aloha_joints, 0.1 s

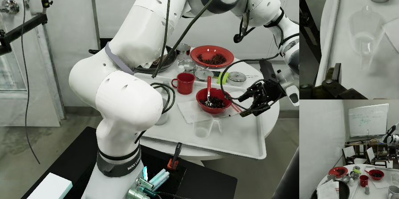R joints -16 46 -34 -94 41 85 11, 418 -276 166, -19 69 -70, 97 25 -2, 83. Camera -423 -278 812, 72 32 -62, 40 -91 0
[-0.287, 0.808, -0.600, -1.646, 0.708, 1.477, 0.185, 0.99]

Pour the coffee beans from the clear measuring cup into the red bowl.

[-0.285, 0.804, -0.601, -1.654, 0.709, 1.482, 0.183, 1.00]
